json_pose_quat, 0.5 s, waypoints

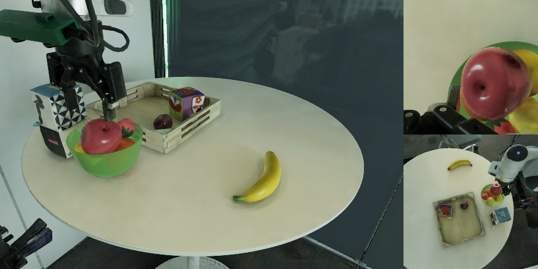R 401 -10 152, -1 1 -100, -17 99 1, 88. Camera 147 -429 368, 72 49 -49, 57 -82 3
{"arm": {"position": [0.401, -0.010, 0.152], "rotation": [0.007, 0.086, -0.996, -0.006], "gripper": 0.088}}

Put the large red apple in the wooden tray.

{"arm": {"position": [0.410, -0.016, 0.091], "rotation": [-0.001, 0.073, -0.997, 0.001]}}
